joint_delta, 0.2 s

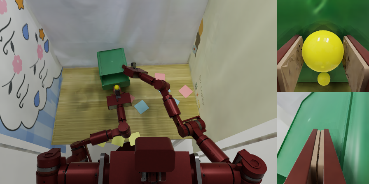R joints 151 -115 -88 -28 39 35 -10, 639 130 233, 60 72 -34, 35 -62 -70, 0. L joints 60 92 -17 -83 49 86 -84, 514 176 180, 95 20 -23, 20 -98 -1, 30. Camera -1 53 1313, 40 -1 -92, 0 -100 1

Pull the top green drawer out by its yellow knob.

R500500500500500500500500 L514500508483512515504470
